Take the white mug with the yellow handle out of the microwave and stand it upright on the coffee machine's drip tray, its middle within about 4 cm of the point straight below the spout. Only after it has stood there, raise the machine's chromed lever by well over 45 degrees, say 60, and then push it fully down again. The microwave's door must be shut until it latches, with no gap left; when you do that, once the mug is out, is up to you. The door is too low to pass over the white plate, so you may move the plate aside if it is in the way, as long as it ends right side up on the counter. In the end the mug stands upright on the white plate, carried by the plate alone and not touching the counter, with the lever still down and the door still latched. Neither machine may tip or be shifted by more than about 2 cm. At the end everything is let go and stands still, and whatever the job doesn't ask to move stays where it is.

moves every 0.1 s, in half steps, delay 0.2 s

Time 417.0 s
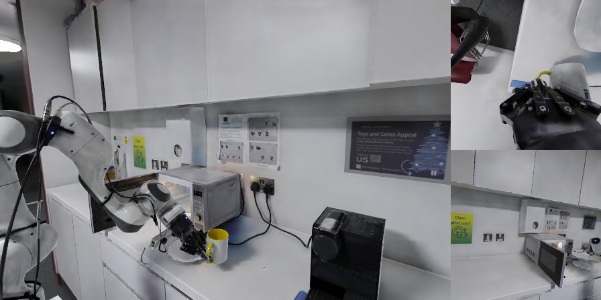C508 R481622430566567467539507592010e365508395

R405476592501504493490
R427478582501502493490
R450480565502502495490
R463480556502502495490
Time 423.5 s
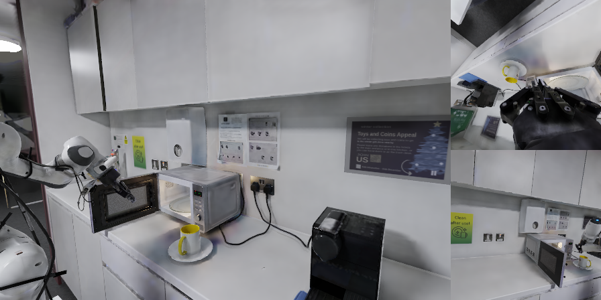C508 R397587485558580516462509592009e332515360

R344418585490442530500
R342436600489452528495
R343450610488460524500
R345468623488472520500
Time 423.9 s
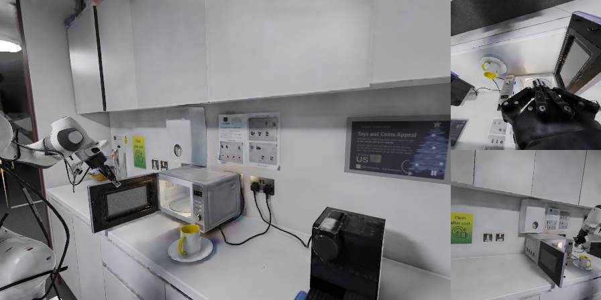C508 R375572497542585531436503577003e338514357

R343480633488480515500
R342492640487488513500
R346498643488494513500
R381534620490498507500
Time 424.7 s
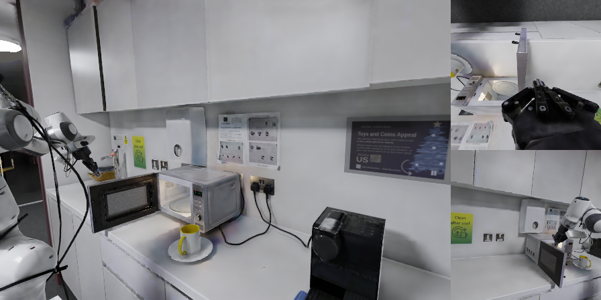C508 R337573528529589534424500565000e347508389

R494554501
R494528496
R493512495
R491502496
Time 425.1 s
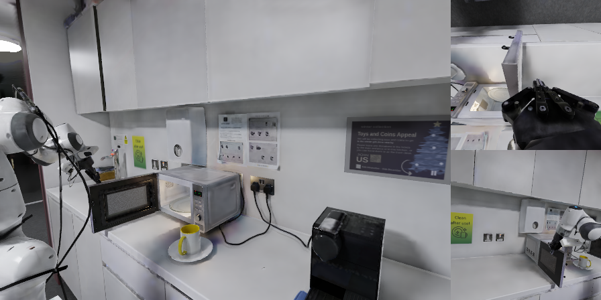C508 R336585532527591532424500565000e350508396

R492498497
R494498496
R494498496
R496498496
R496498497
R498498496
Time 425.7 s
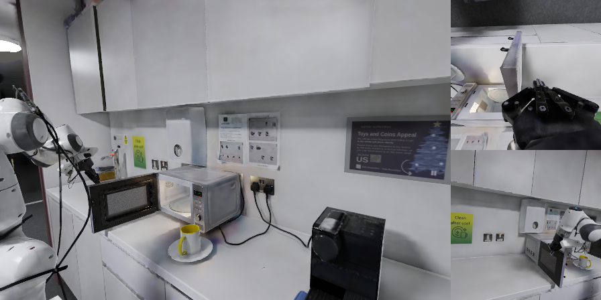C508 R335586532527591532424500565000e350508396

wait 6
R513500482
R529502468
R548502449
R562500435
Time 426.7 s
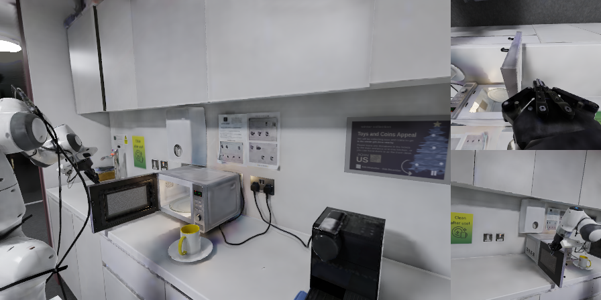C508 R335586531528590532424500565000e349508395

R576498424
R585498415
R600500405504494498500
R610502398505494497500
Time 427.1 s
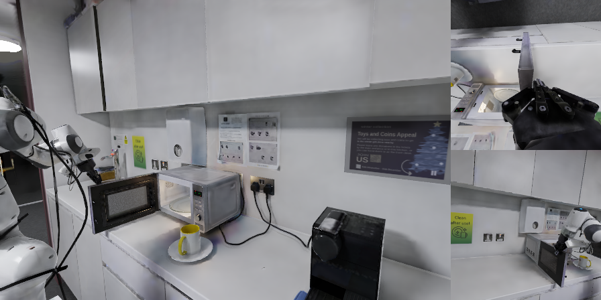C508 R344586523529591531426501567000e347508386

R618504400505494497500
R624504404506494499500
R629504417508494498500
R630504430508492498500
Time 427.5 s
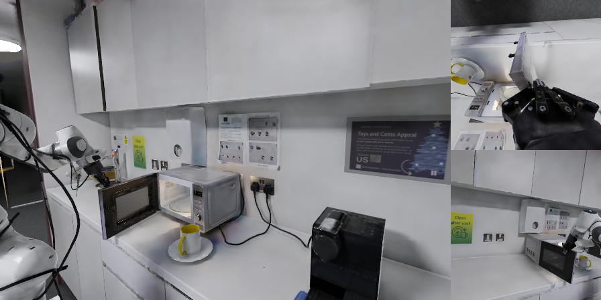C508 R359586512531589532426502567000e344509373

R634506446508492498500
R640506459508492498500
R647504476507494496500
R652504486504494496500
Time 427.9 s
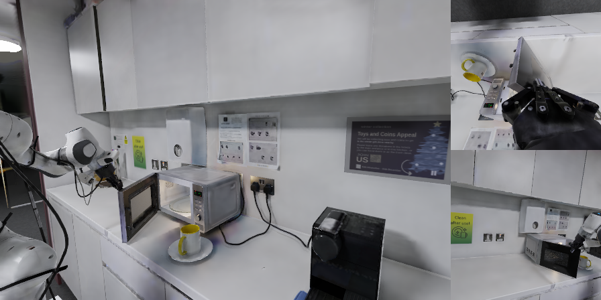C508 R380586501533588535426501567000e343511362

R654504503504494494500
R657506518504494494500
R657510535504492494500
R658510552504494494500
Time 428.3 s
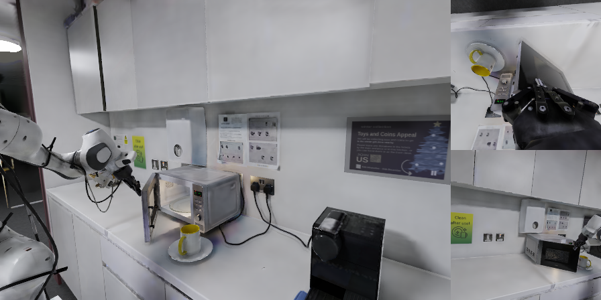C508 R404586496534586539426499568000e345511362

R658508570501494493500
R660508583501494493500
R652508594501494493500
R643510598501494493500
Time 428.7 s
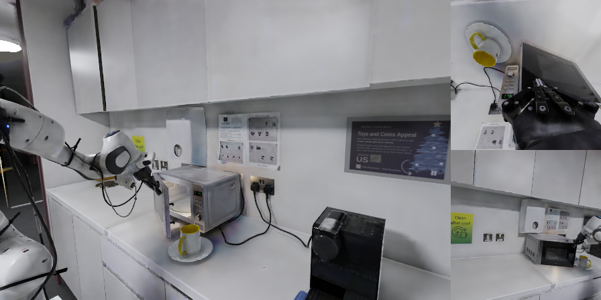C508 R425586500536583542426498567000e351508371

R622510595500496496500
R602508592
R580506579
R565504566
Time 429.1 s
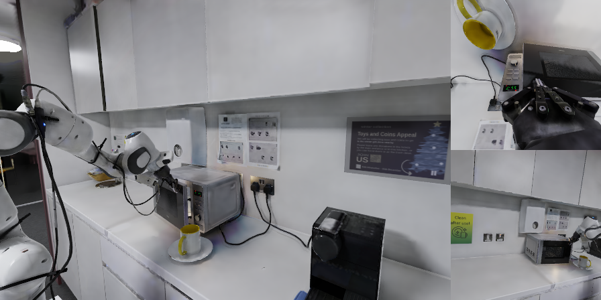C508 R443587510538582543426499567000e360507385

R547504548
R536504536
R531504531
R530504529
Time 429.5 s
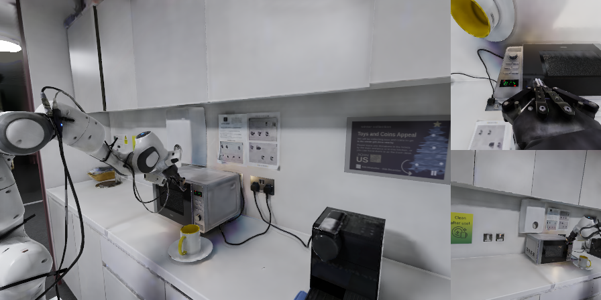C508 R448587516538582543426499567000e365507392

R528504529
R528504529
R528502529
R528504529
R528504529
R528502529
R528502529
R528504529
R528504529
R530502529507496492500
R532502533514496484500
R533502535522496478500
R533500535526496476500
R528500529521498483500
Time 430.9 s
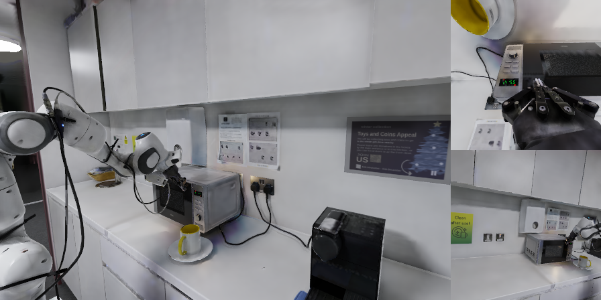C508 R449587517540580545425500566000e365507393

R527498527514498488500
R527498527508498494500
R527498527506498495500
R527498527504500496500
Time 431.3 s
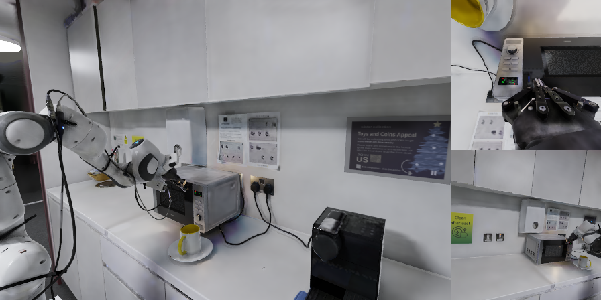C508 R450587517545573552425500566000e365507393

R527498527504500496500
R527498527504500496500
R527498527504498496500
R527498527
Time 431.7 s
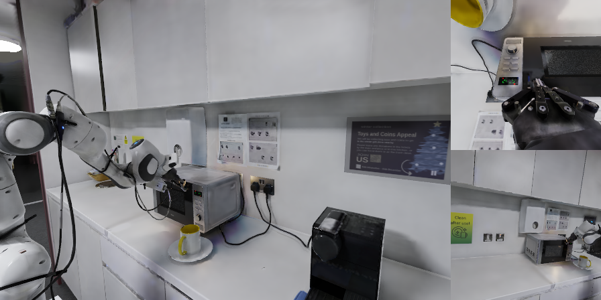C508 R450587517545573552425500566000e365507393

R527498527
R527498527
R527498527
R527498527
R511490512498498501514
R496482497494498505511
R470470471482498513530
